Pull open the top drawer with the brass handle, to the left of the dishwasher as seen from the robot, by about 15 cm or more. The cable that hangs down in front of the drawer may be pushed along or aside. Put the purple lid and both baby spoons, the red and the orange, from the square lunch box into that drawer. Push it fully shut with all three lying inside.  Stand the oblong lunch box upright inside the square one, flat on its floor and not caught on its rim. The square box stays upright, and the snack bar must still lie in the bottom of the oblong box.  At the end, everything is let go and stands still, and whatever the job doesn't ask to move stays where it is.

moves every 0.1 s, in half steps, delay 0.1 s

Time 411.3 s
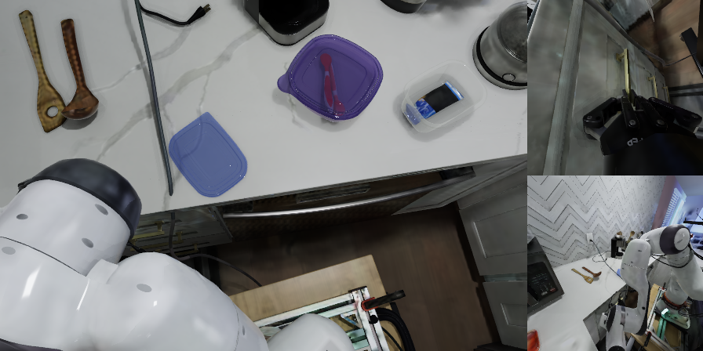C574 R416730278545559567512571430013e449590255

R525502358
R525502358
R523502362
R521502370
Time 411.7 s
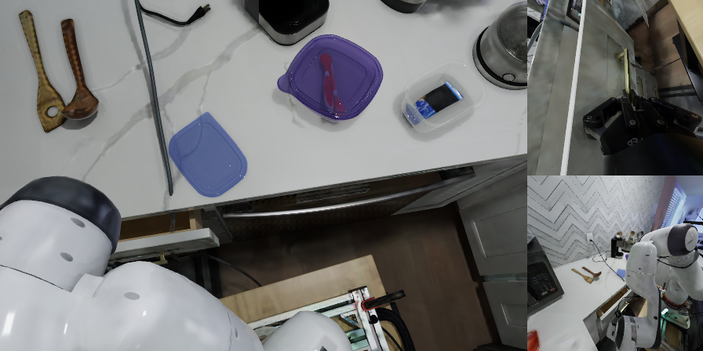C574 R419730260545559567512571430013e446590250

R522502375
R520502389
R518502400
R516502411
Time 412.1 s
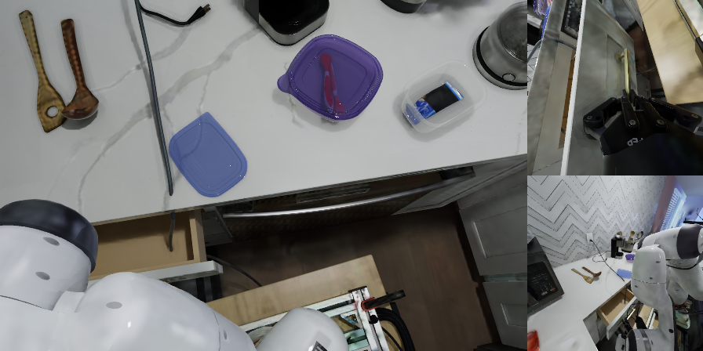C574 R422730245544559567512571430013e443590245

R513502418
R511502439
R506502457
R502502482
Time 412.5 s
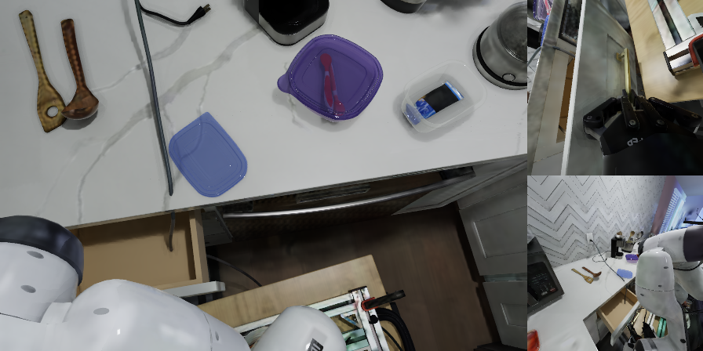C574 R423730237544559567512571430013e441591242

R500502500
hold
hold
hold
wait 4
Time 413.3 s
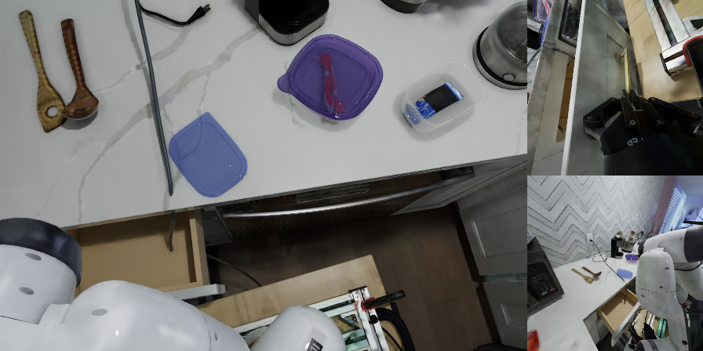C574 R423730237545559567511570430013e441591242

hold
hold
hold
hold
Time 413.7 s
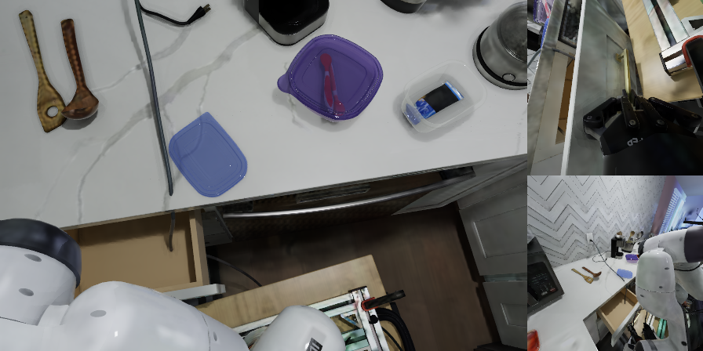C574 R423730237546559566511570430013e440591241

hold
R498502501499498498522
R498502501499498498522
R498502501499498498521
R499502498500498500512
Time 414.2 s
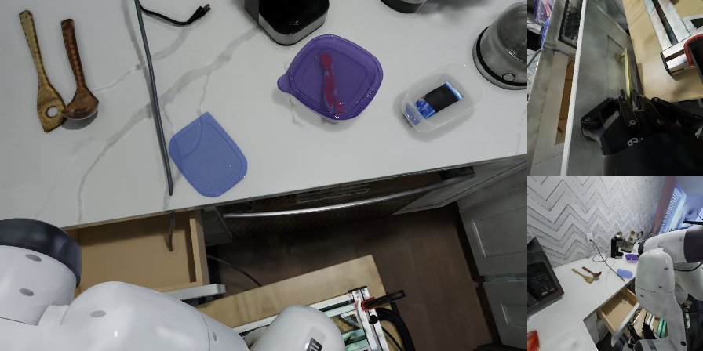C574 R423730238546559566511570430032e440591241

hold
hold
hold
hold
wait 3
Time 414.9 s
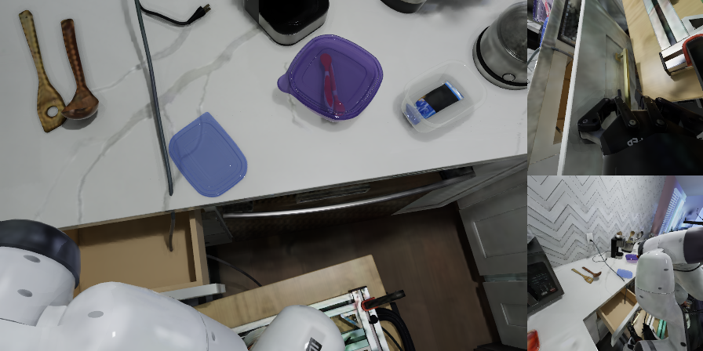C574 R423731237546559566512570430035e440592241

hold
R487480485508510511500
R475464468515520521500
R464434452520530535500
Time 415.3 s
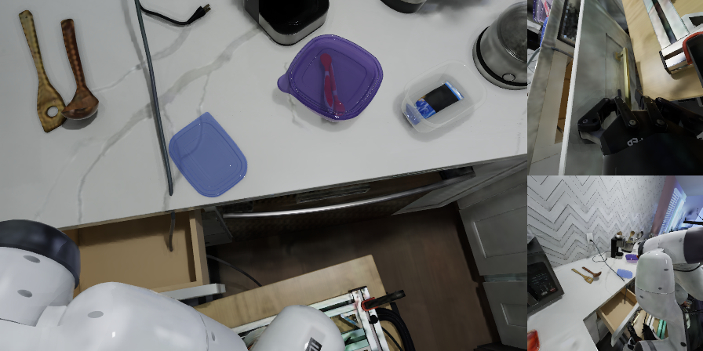C574 R421730237545559567507572431035e441590240

R458408439521538541500
R471366455503532539500
R484334474488524535500
R502318506474516533500
